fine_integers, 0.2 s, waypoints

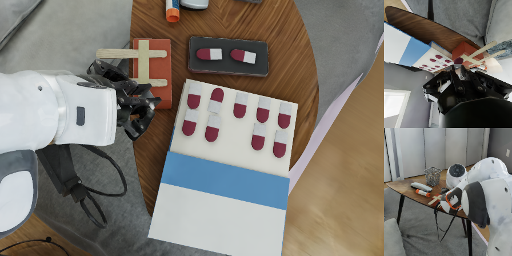R 499 -401 79, 42 -48 -77, 77 64 2, 25. Camera 299 -480 629, 27 0 -96, 10 -99 3
49861,-40149,7878,10588,22486,-3557,2461

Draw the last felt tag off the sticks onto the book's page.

50383,-43777,7450,8591,23016,-2573,3
